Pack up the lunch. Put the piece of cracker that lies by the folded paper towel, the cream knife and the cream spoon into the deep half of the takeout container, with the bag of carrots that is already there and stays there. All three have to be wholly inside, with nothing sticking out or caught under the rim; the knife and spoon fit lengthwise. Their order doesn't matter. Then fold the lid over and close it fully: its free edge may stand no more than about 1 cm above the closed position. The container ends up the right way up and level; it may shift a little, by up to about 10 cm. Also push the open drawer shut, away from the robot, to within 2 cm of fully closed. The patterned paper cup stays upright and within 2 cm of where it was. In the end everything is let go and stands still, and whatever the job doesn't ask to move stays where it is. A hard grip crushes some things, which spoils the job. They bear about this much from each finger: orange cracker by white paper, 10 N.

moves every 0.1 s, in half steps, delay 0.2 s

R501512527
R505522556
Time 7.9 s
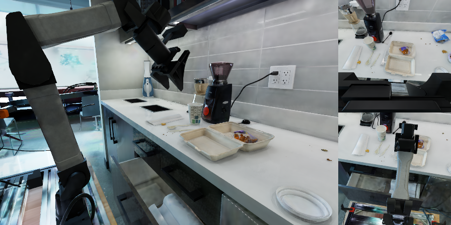C513 R508511398561567542558499418073

R505528554
R508552557495506508495
R514566561493510509495
R513576572491510510500
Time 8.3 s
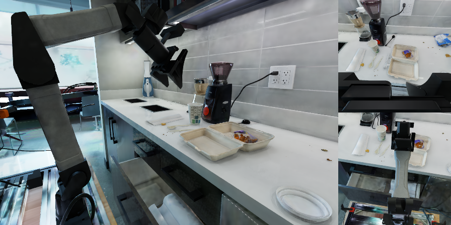C513 R508509405562563546560499420071

R510576550489510510500
R510582550487512511491
R509582554488514509491
R510588569488512509500
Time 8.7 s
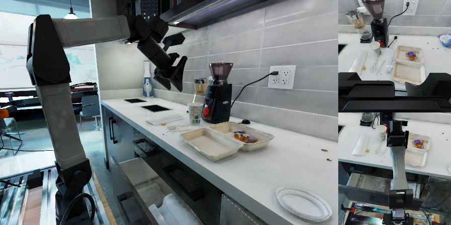C513 R510514416563563546558500419064

R507584549489512510500
R509584548486512509488
R509582554490512508490
R510586567489510506500
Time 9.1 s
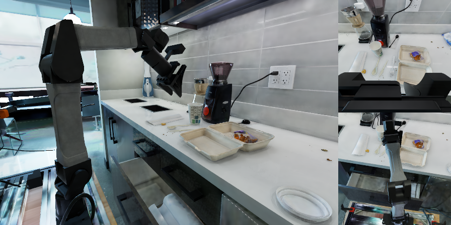C513 R511520426564564543556500417053

R508574552490510508500
R510568552491510505488
R513558559494512502490
R513560572496510501500
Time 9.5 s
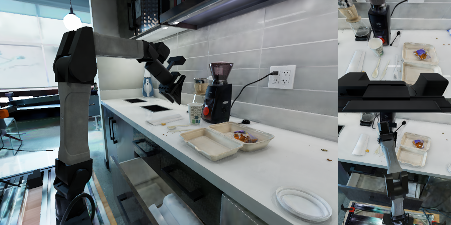C513 R512530436563567539553499415043

R510556556494508502500
R514562555494510502491
R519562559494510502492
R524568570496510501500
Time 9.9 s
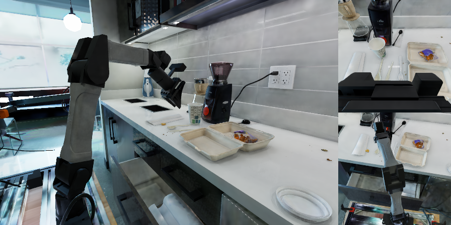C513 R514536445564567537551499414034

R517564553494508502500
R512570551492508503500
R512568557494508502500
R511574566494510502500
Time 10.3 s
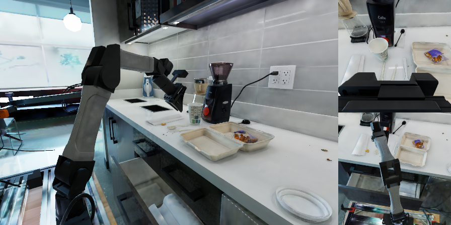C513 R517543455566567535548499412030

R506572551492508503500
R502574542491506503500
R502568533492506503500
R503562531492506503500
